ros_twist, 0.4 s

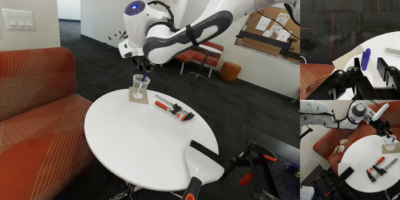R 747 -277 154, 1 -64 -77, -100 0 -1, 34. Camera 489 410 424, 22 -83 -51, -89 -39 25

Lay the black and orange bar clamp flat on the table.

twist: {linear: {x: -0.189, y: 0.009, z: -0.006}, angular: {x: 0.57, y: -0.02, z: -0.16}}
gripper: {position: 0.034}
